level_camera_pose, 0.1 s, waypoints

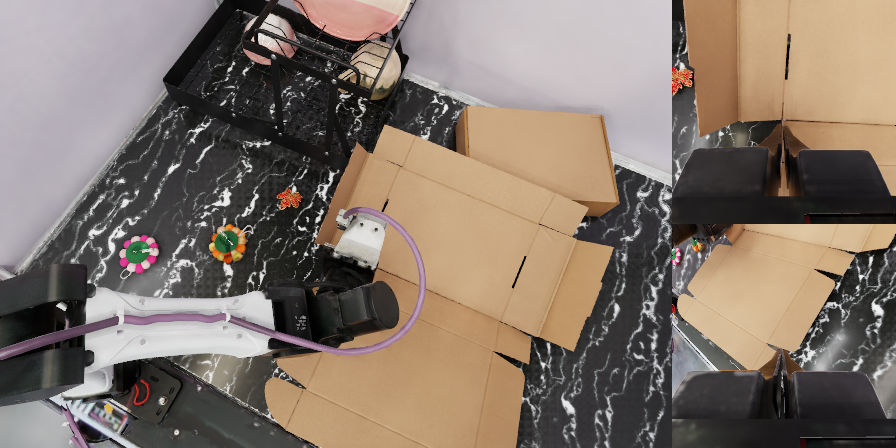R 259 588 -109, -34 57 74, 89 44 7, 0. L 32 682 193, 32 54 78, 93 -3 -35, 1. Camera 750, -1 94 35, 100 1 0
R565647223466557574589544507000 L508671298532554578593497465001

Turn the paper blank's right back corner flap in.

R562652222466557575589544507000 L496672299536566566588499453000
